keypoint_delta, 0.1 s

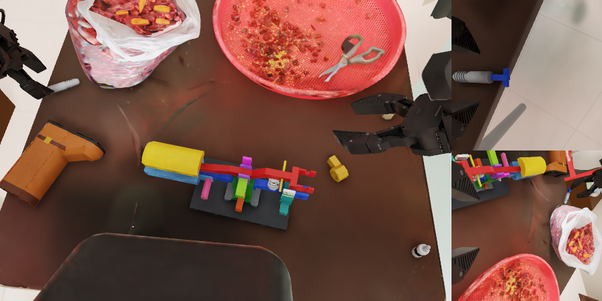R 219 581 351, -60 67 43, 58 0 82, 66. L -455 764 581, 18 95 25, -40 -16 90, 66. Camera 819, 0 89 45, 100 0 0

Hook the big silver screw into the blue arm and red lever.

R500500500497501496502500503 L499504502497499503500501495
